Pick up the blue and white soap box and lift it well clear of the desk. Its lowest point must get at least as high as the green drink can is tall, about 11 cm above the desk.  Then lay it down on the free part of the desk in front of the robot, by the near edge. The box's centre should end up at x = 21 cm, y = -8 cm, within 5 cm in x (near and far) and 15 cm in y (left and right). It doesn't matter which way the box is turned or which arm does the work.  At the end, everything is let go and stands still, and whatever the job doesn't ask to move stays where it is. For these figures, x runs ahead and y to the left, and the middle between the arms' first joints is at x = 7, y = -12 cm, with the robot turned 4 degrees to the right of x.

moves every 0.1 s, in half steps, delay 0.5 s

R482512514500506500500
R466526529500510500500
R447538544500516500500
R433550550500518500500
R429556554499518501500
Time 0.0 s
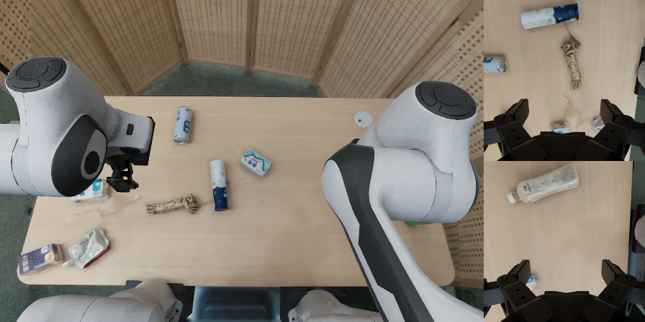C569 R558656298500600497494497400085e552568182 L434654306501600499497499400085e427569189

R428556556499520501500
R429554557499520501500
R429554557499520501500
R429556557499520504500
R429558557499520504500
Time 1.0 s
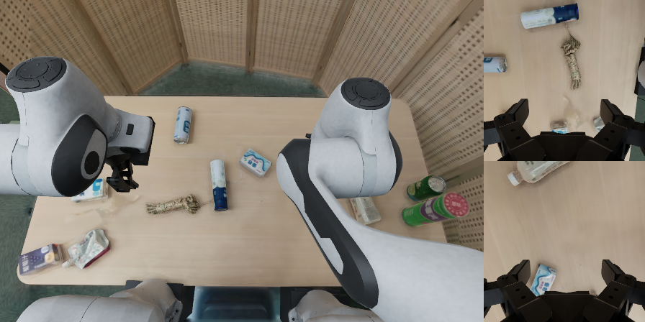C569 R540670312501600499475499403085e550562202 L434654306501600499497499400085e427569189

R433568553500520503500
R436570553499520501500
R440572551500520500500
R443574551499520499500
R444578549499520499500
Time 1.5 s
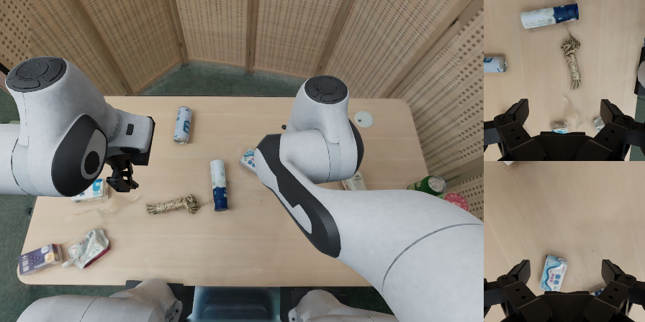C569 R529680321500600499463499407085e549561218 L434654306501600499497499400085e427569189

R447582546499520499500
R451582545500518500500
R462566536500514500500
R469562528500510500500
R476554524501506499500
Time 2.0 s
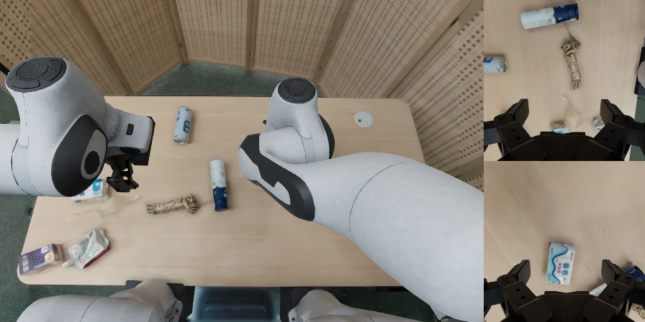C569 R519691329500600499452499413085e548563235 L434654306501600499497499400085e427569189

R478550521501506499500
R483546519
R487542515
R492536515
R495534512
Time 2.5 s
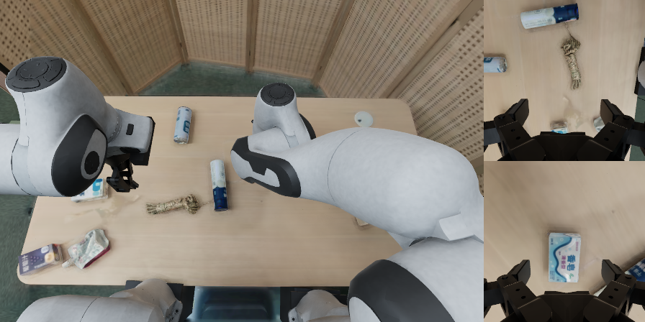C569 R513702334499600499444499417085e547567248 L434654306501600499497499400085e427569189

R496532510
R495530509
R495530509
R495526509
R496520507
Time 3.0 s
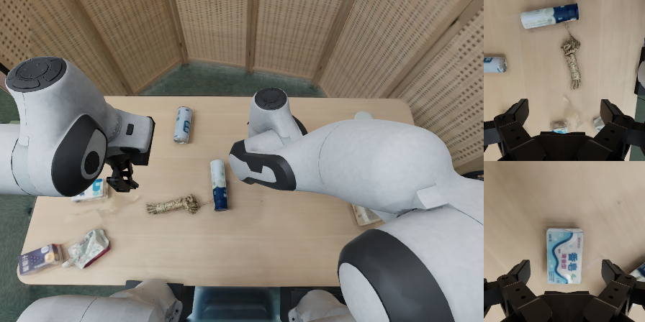C569 R511708335499600499443499418085e547569254 L434654306501600499497499400085e427569189

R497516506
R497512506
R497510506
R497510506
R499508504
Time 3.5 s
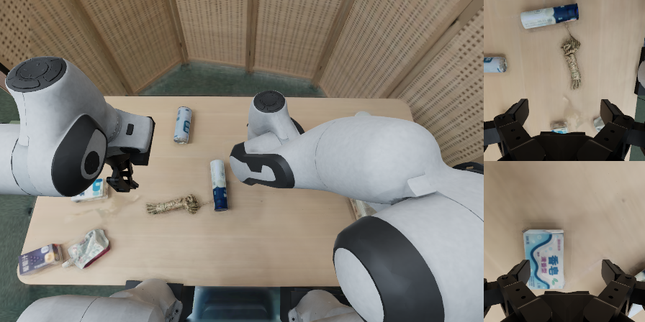C569 R510712336499600499443499418085e547571257 L434654306501600499497499400085e427569189

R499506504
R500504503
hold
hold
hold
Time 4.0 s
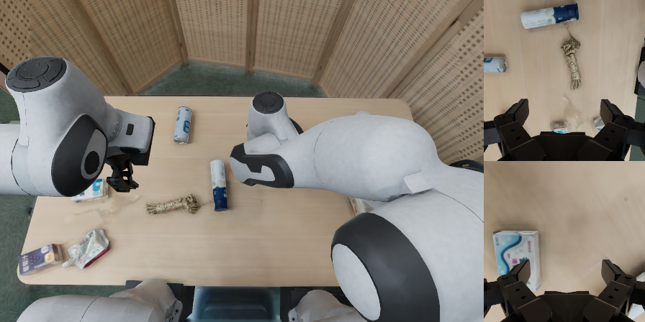C569 R510712336500600499443499418085e546571258 L434654306501600499497499400085e427569189

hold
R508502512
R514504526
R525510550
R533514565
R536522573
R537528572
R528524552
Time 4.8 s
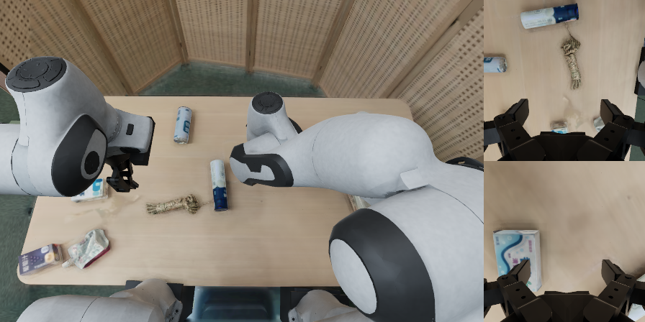C569 R511713338500600500442500418085e546573260 L434654306501600499497499400085e427569189

R522530539494496500500
R515532528494496500500
R514530521494496500500
R511530515496496499500
R509528508
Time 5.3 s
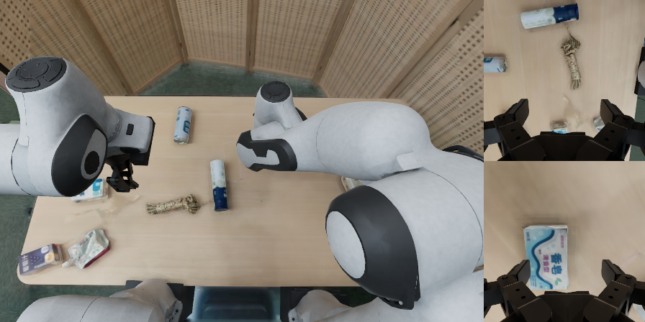C569 R517716350500600502441502419085e547577266 L434654306501600499497499400085e427569189

R506524505
R503522503
R500514503
R499512504
R499514504
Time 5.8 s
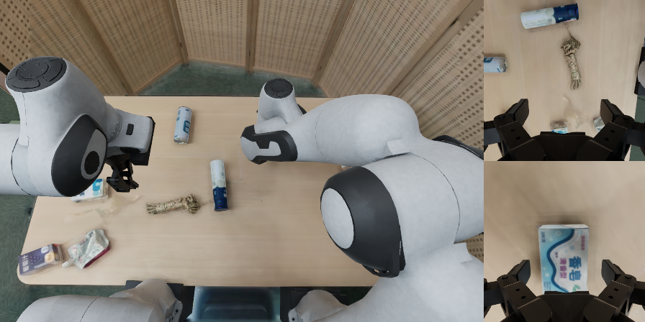C569 R519722354500600501441501419085e548581272 L434654306501600499497499400085e427569189

R499514504
R500512503
R500508503
R500504503
R499500504
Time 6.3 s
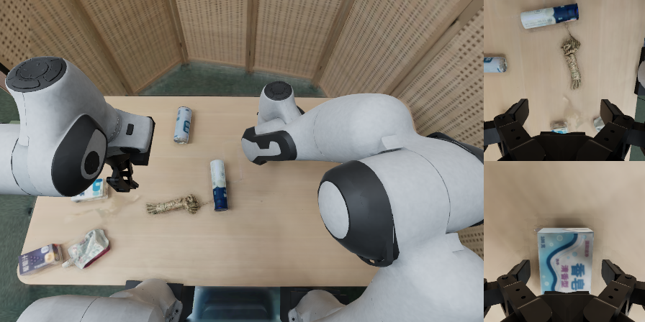C569 R519725354501600500441500419085e548583274 L434654306501600499497499400085e427569189

R499498504
hold
hold
hold
hold
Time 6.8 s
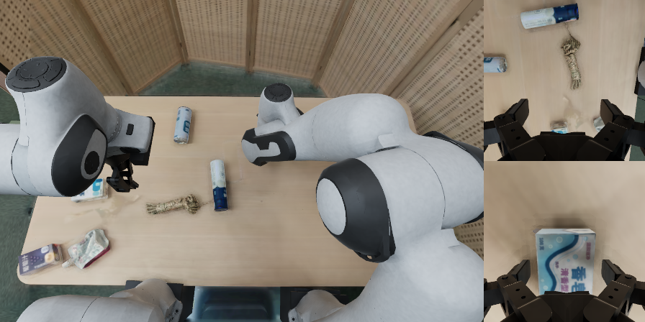C569 R519726354501600500442500419085e548584275 L434654306501600499497499400085e427569189

R501502499499498501460
R501500499499500501460
R500500500499500501460
R500500500499500501460
R500500500499500501460
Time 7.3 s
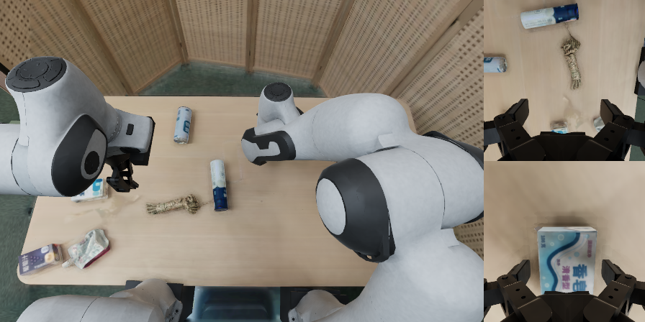C569 R519726354500600500442500419085e548584275 L434654306501600499497499400085e427569189

R501500499499502501460
R501502496499502501460
R501502496499502501460
R501502496499502501460
R501502496
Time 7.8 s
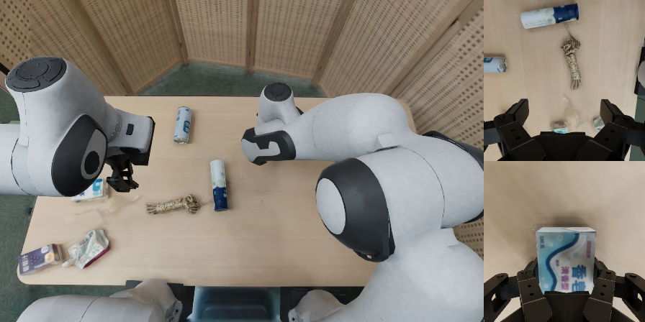C569 R519726355500600500443501418051e548584275 L434654306501600499497499400085e427569189

R501502496
R500502494
R498502496
R498480496
R498458496
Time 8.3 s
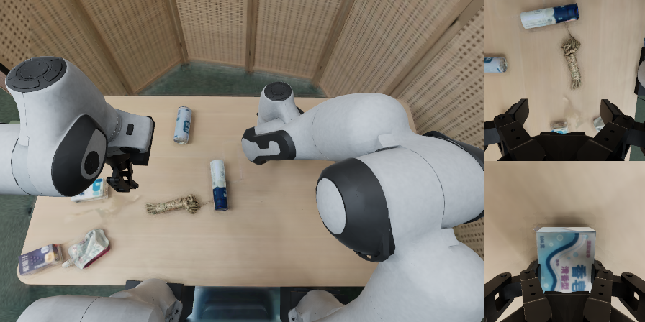C569 R519726355500600500442500418051e548584275 L434654306501600499497499400085e427569189

R498432496
R500406494
R498386493
R498378490
R496378480
R496384469
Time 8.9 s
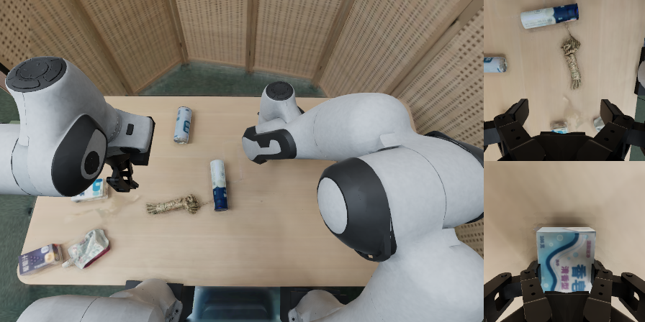C569 R519725355499600500442499419051e548583273 L434654306501600499497499400085e427569189

R494390456
R493396445
R490402434
R488408427
R494430438
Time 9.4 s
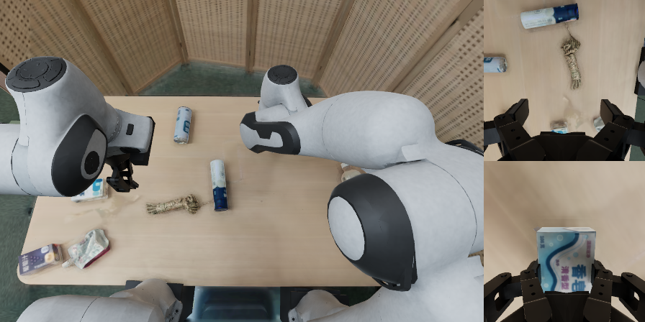C569 R518709356498600500442499419051e549576266 L434654306501600499497499400085e427569189

R501450452
R506466467
R507476477
R506480481
R503480484
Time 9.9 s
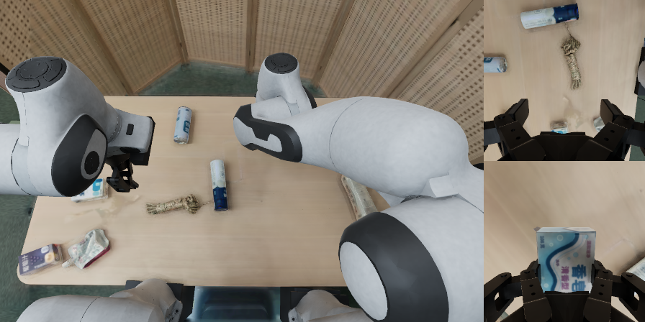C569 R514695349498600500442499418051e548570256 L434654306501600499497499400085e427569189

R502484489
R501488493
R498494496
hold
R496504502
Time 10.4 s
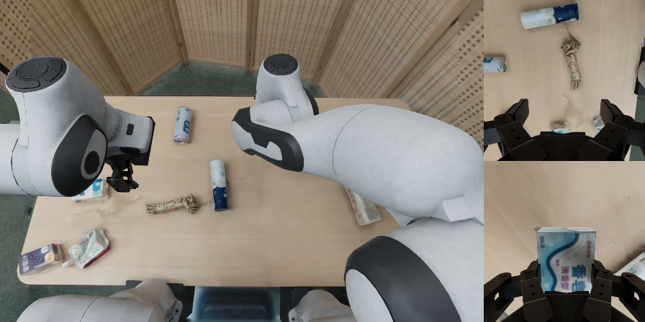C569 R515693346499600500442499418051e548568251 L434654306501600499497499400085e427569189

R497504503
R497504503
R499504504
R499504504
R499504504
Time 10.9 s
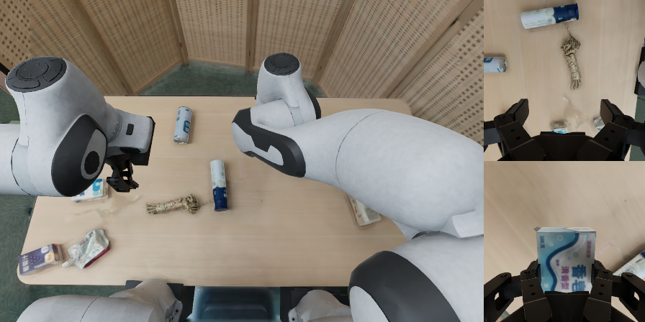C569 R515691344500600500442500418051e548567248 L434654306501600499497499400085e427569189

R499504504
R499504504
R499504504
R499504504
R497502506
R497500506
R499498507
R499498507
R499498507
R499500504
R490502478500496500490
R481502453500492500490
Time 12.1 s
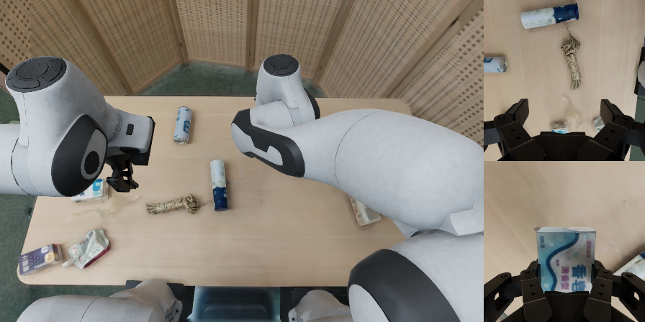C569 R515691344500600499442499418051e548567249 L434654306501600499497499400085e427569189

R472504426500488500490
R470502405501486499490
R471496395503484500490
R475492391504482498490
R481490390506482500490
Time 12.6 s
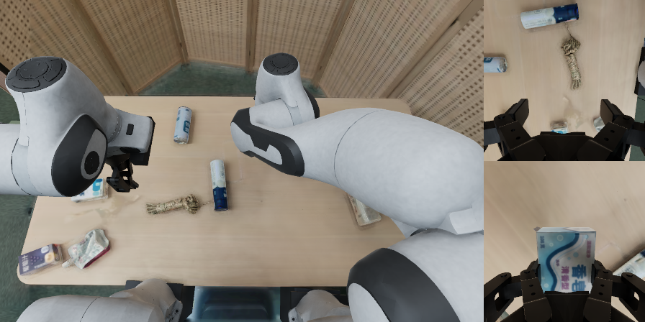C569 R514691344500600499443499418051e547566248 L434654306501600499497499400085e427569189

R482490392506480500490
R484492393508480500490
R484494393508480500490
R485494395508482500490
R486494393507482498490
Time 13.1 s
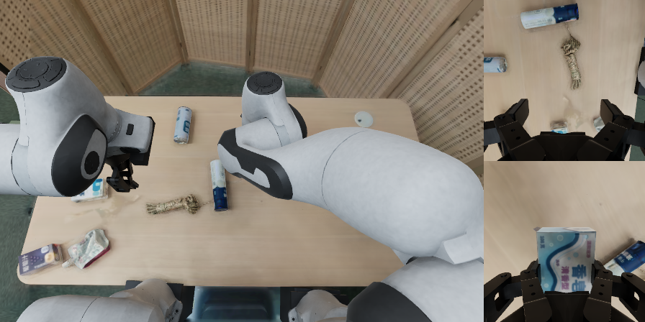C569 R505693329500600497449497414051e546564241 L434654306501600499497499400085e427569189

R488494397507482498490
R488496397508480500490
R488496400508480500490
R490498401508480500490
R491498403508480500490
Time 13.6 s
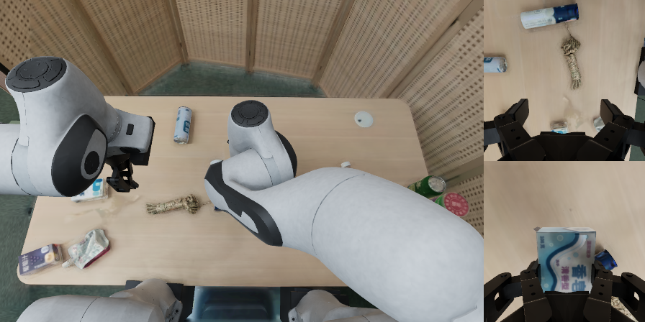C569 R498693312500600496457497410051e545562230 L434654306501600499497499400085e427569189

R491498403508482500490
R491498406508482500490
R493498407508482500490
R493502410508482500490
R493506410508482500490
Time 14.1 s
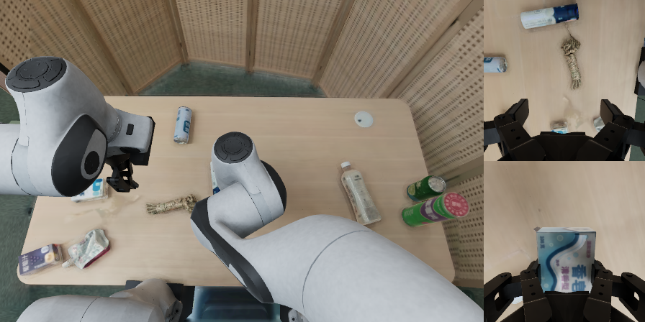C569 R491694294500600496467496406051e545561218 L434654306501600499497499400085e427569189

R496516412510482498490
R496526415510482498490
R498540425511484499490
R498552431508486500490
R503568443508490500490
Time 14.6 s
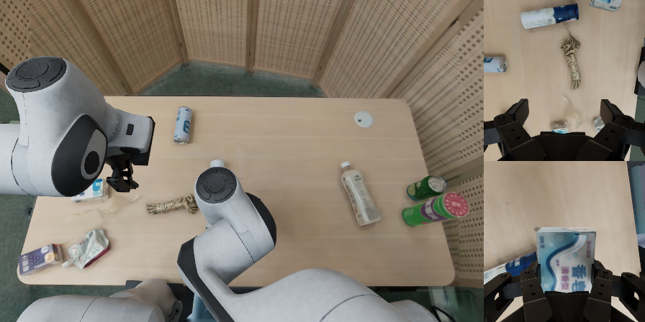C569 R484694277500600496476496403051e547561209 L434654306501600499497499400085e427569189

R502582453506494500490
R506592467
R507594477
R511576488
R511568497
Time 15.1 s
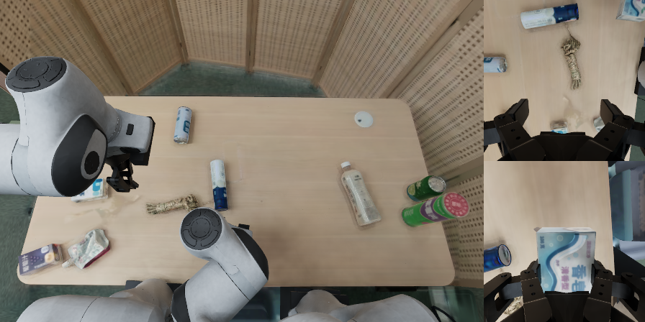C569 R480700262500600498486498401051e546561207 L434654306501600499497499400085e427569189

R510558501
R508548500
R507544498
R504538496
R503530497
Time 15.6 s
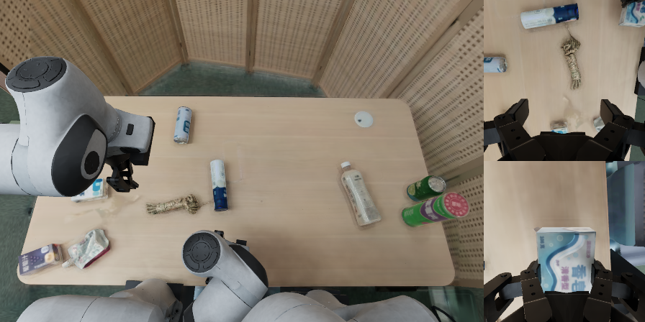C569 R479713257500600499487499401051e539562219 L434654306501600499497499400085e427569189

R501526499
R501524499
R500518497
R498516493
R497514492
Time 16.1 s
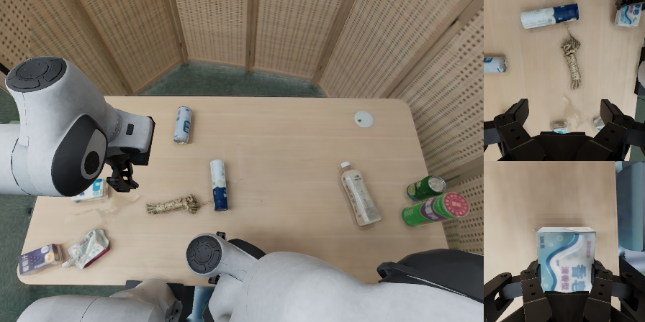C569 R480721257501600500487500401051e535564232 L434654306501600499497499400085e427569189

R497512492
R498510493
R498508493
R498504493
R498502493
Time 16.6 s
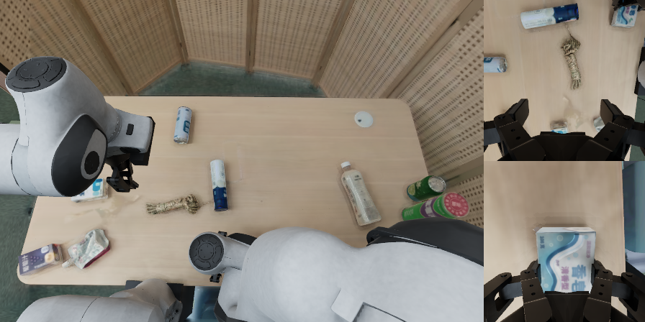C569 R480724258501600499486499401051e533566238 L434654306501600499497499400085e427569189

R498500493
R500500494
R500500494
R501500496
R504500496
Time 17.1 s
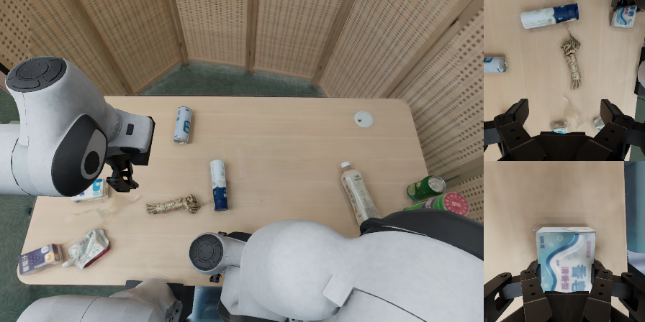C569 R480725258501600499486499401051e532567240 L434654306501600499497499400085e427569189

R506500497
R507500498
R506500500
R504500501
hold
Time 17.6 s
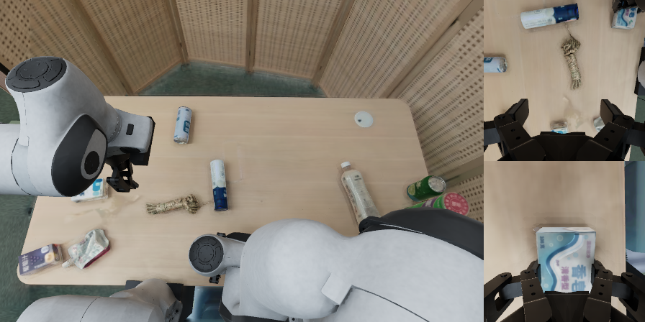C569 R479725257500600499488499401051e532567240 L434654306501600499497499400085e427569189

hold
hold
hold
hold
hold
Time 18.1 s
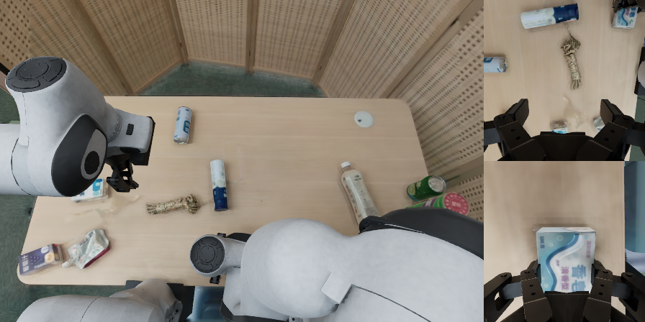C569 R480726257500600499488499401051e532567241 L434654306501600499497499400085e427569189

R503498500501500499534
R503498500501500499534
R503498500501500499534
R500498500500498500527
R497498500500498500519
R497498500501498501510
R497498500
R497498500
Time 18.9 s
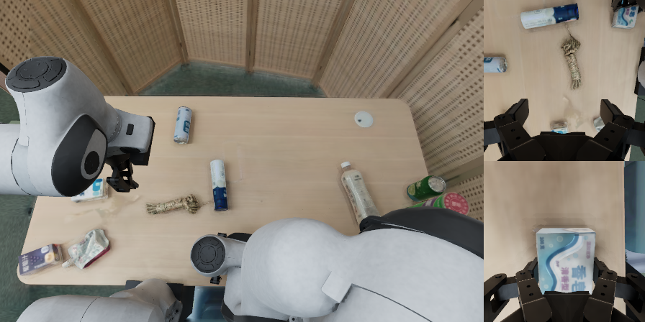C569 R480726257500600499487499401066e532567241 L434654306501600499497499400085e427569189

R499498501
hold
hold
hold
hold
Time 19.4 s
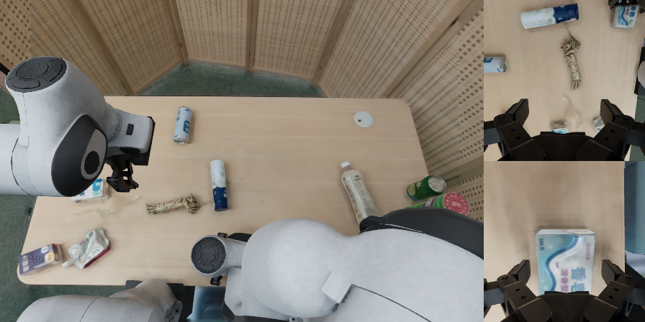C569 R480726257500600499488500401084e532567241 L434654306501600499497499400085e427569189

hold
R499476499
R499452499
R501426501
R513410506503498494500e546468315
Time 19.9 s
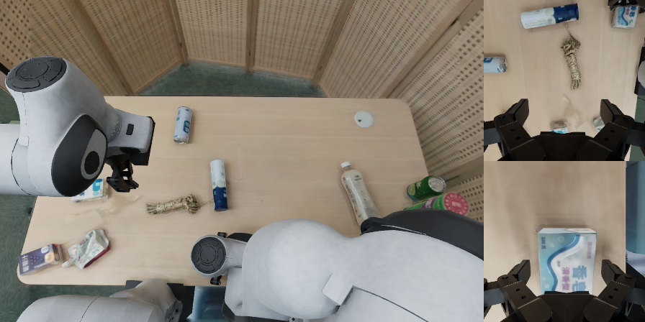C569 R480725257500600500488500401084e533566239 L434654306501600499497499400085e427569189

R519404506504496493500e556476305
R517398502503494494500e566486311
R513422495503494497500
R508452491501494499500
R509478490
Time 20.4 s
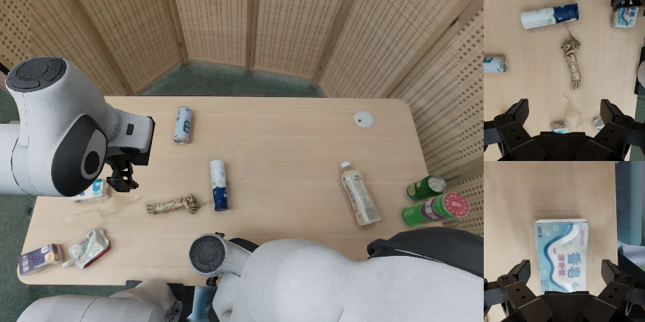C569 R478719257498600498486498401084e536564230 L434654306501600499497499400085e427569189

R512496487494496497500
R508502485491496498500
R506504484491496498500
R501502487493498499500
R497500492
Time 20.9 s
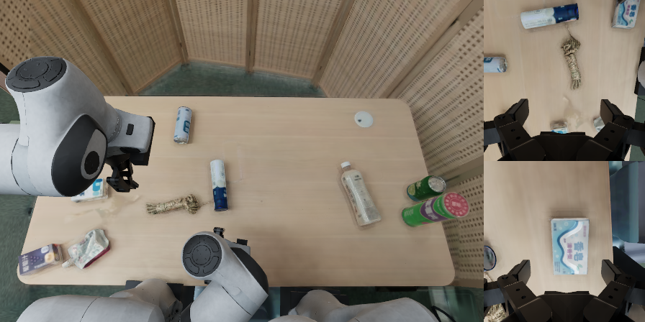C569 R479706259499600504487503401084e543562208 L434654306501600499497499400085e427569189

R494498495
R494498497
R493496499
R494498500
R494498500
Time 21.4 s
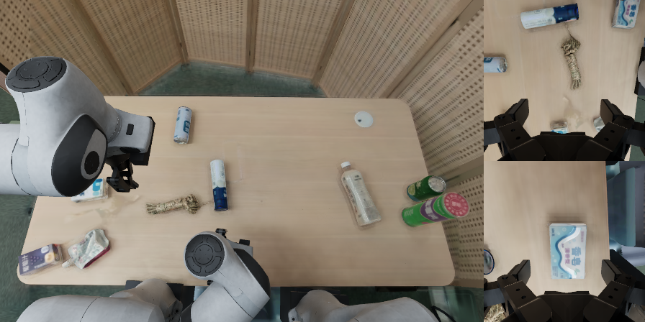C569 R481707257500600500487500401084e543562206 L434654306501600499497499400085e427569189

hold
hold
hold
hold
hold
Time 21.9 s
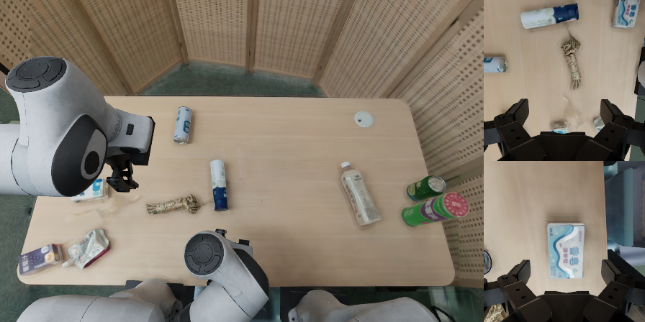C569 R480707257500600500488500401084e543562206 L434654306501600499497499400085e427569189

hold
hold
hold
hold
hold
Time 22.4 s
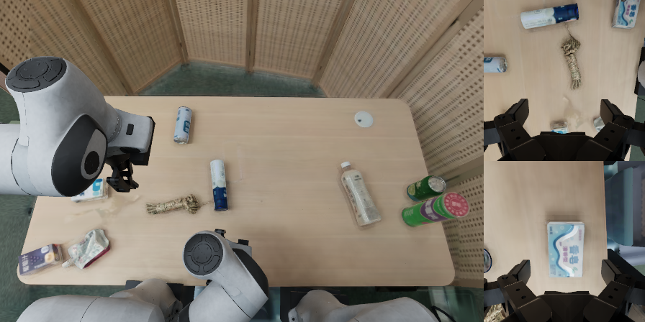C569 R480707257500600500488500401084e543562206 L434654306501600499497499400085e427569189

hold
hold
hold
hold
hold
